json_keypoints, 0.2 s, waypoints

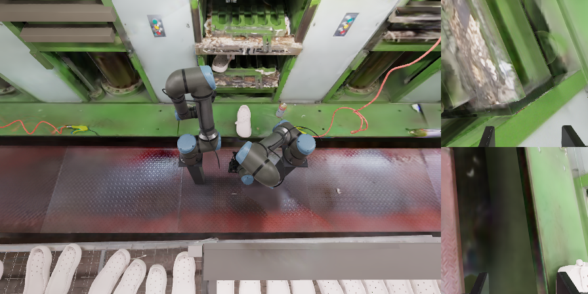R 69 53 101, 77 29 -57, 62 -12 78, 61. L 515 262 366, 72 -10 -68, -61 37 -70, 61. Camera -500 153 1663, 38 0 -92, 0 -100 0
{"right": {"points": [-23.4, 18.1, 169.0, 44.0, 57.9, 69.3, 94.3, 48.1, 132.7]}, "left": {"points": [427.8, 274.2, 447.8, 489.8, 277.2, 337.4, 539.3, 246.7, 394.2]}}

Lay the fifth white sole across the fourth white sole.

{"right": {"points": [-23.5, 18.0, 168.9, 43.8, 58.0, 69.2, 94.3, 48.1, 132.9]}, "left": {"points": [503.9, 256.4, 467.7, 585.1, 237.0, 372.4, 621.5, 216.5, 442.5]}}
